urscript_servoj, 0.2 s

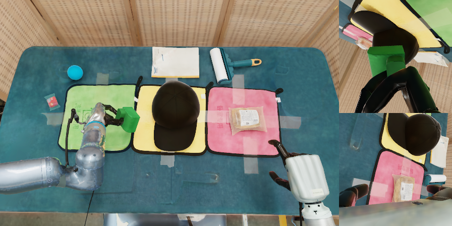R joints 27 -69 -22 -107 -80 110 -20, 342 -307 234, 44 49 -75, 80 16 58, 84, tips -17 83 129, -25 152 137, -35 86 99, -47 84 79, -64 80 73. L joints -69 -83 -35 -92 -36 74 28, 489 143 139, 42 -77 -47, 74 59 -31, 11, tips 24 98 103, 49 116 126, 46 83 83, 57 81 65, 70 83 52. Camera 219 -32 851, 38 2 -93, 3 -100 -1
servoj([0.4775, -1.2012, -0.3816, -1.8622, -1.4037, 1.9174, -0.3524]) # right
rq_move(32) # right
set_thumb([-0.017, 0.083, 0.129]) # right
set_index([-0.025, 0.152, 0.137]) # right
set_middle([-0.035, 0.086, 0.099]) # right
set_ring([-0.047, 0.084, 0.079]) # right
set_little([-0.064, 0.080, 0.073]) # right
servoj([-1.1992, -1.4473, -0.6118, -1.6006, -0.6278, 1.2998, 0.4890]) # left
rq_move(225) # left
set_thumb([0.024, 0.098, 0.103]) # left
set_index([0.049, 0.116, 0.126]) # left
set_middle([0.046, 0.083, 0.083]) # left
set_ring([0.057, 0.081, 0.065]) # left
set_little([0.070, 0.083, 0.052]) # left

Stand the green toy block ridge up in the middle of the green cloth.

servoj([0.4091, -1.1734, -0.3732, -1.8262, -1.4174, 1.9152, -0.2944]) # right
rq_move(11) # right
set_thumb([-0.017, 0.084, 0.129]) # right
servoj([-1.2053, -1.4377, -0.5817, -1.5751, -0.6157, 1.2711, 0.5480]) # left
rq_move(255) # left
set_thumb([0.024, 0.097, 0.103]) # left
